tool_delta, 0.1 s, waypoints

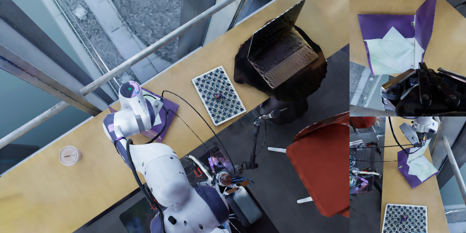R -167 1196 173, -9 98 -17, -44 -19 -88, 2. Camera 1430, 1 99 15, 100 -1 0

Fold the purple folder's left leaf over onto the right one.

R500500499501501500498
